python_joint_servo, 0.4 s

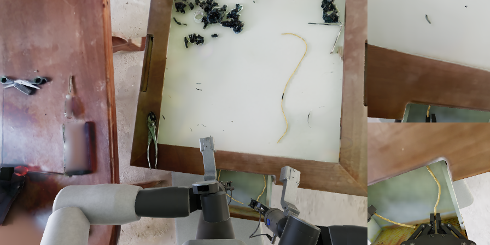R joints 45 63 -115 -135 133 -28 -54, 91 -146 -5, -2 15 -99, -52 -85 -11, 2. L joints -40 20 94 -108 -133 -6 78, 159 -34 -10, -8 -12 -99, 8 -99 12, 2. Camera 299 -23 723, 12 14 -98, -8 -99 -15
right.servo_j([0.781, 1.094, -2.014, -2.350, 2.318, -0.496, -0.950])
right.gripper.move(0.002)
left.servo_j([-0.691, 0.341, 1.646, -1.881, -2.319, -0.099, 1.363])
left.gripper.move(0.002)

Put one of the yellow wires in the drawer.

right.servo_j([0.742, 0.988, -2.017, -2.306, 2.278, -0.647, -1.033])
right.gripper.move(0.000)
left.servo_j([-0.745, 0.278, 1.751, -1.845, -2.305, -0.197, 1.369])
left.gripper.move(0.000)
